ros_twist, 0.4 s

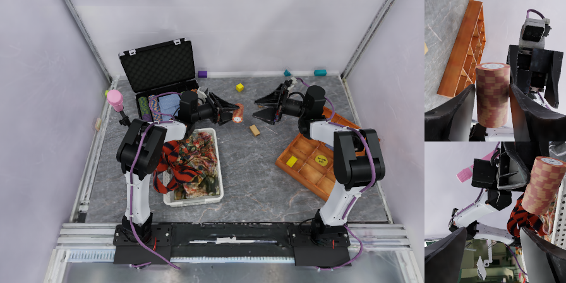R 395 -97 227, 32 95 -4, -5 -2 -100, 63. L 430 -22 158, 43 -88 -19, 17 -12 98, 39. Camera -155 38 960, 49 3 -87, 1 -100 -2

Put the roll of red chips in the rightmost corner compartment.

right_twist: {linear: {x: 0.002, y: -0.001, z: -0.002}, angular: {x: 0.00, y: 0.01, z: 0.00}}
right_gripper: {position: 0.063}
left_twist: {linear: {x: 0.003, y: -0.001, z: -0.013}, angular: {x: 0.01, y: 0.05, z: 0.00}}
left_gripper: {position: 0.020}
